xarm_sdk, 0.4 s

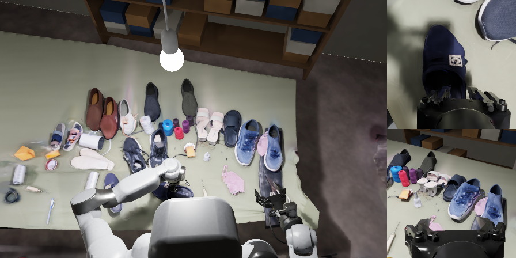R 300 -339 265, 79 19 -58, 25 -97 2, 88. L 370 61 51, 0 0 -100, 93 -38 0, 33. Camera 3 -39 1446, 45 0 -89, -5 -100 -2
right.set_servo_cartesian([300.5, -339.2, 264.5, 178.1, -54.2, 15.8])
right.set_gripper_position(850)
left.set_servo_cartesian([369.9, 60.7, 50.8, 179.8, 0.1, 67.8])
left.set_gripper_position(320)

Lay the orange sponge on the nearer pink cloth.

left.set_servo_cartesian([368.9, 61.1, 51.5, 179.8, 0.1, 67.8])
left.set_gripper_position(326)
